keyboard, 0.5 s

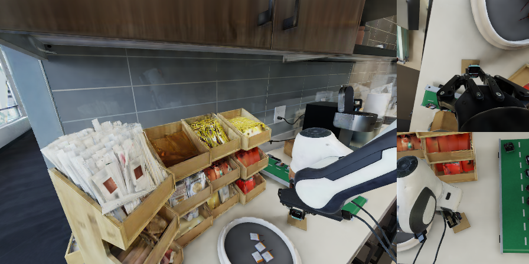R 340 482 456, 11 98 17, -85 0 53, 36. Camera 528, -1 32 95, 100 4 0

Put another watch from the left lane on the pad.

> a1 f8 x36
